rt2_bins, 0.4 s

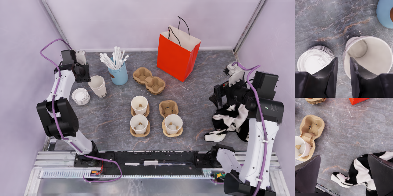R 218 -274 303, 72 40 -56, 50 -87 1, 85. L 407 368 146, 59 -2 -81, 4 -100 5, 20. Camera -172 4 953, 49 3 -87, 1 -100 -3

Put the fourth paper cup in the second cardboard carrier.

0 128 128 128 128 128 128 0 128 127 122 128 128 128 196
